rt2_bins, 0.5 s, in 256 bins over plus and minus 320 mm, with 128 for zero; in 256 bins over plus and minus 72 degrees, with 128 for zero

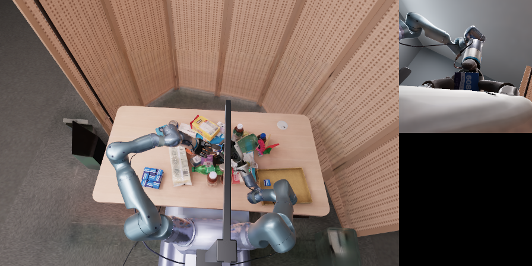R 389 -38 345, -31 73 61, 89 1 45, 32, tips -26 95 110, -45 126 133, -46 75 91, -54 66 72, -70 68 55. L 389 -27 346, 3 -100 -5, 39 5 -92, 52, tips -3 88 125, 12 134 140, 18 75 88, 38 80 89, 57 85 83. Camera -96 35 1308, 51 3 -86, 7 -100 1

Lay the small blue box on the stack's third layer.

0 128 128 128 128 128 128 225 128 128 128 128 128 128 128 128 128 128 128 128 128 128 128 128 128 128 128 128 128 217 128 130 126 128 125 128 128 128 128 128 128 128 128 128 128
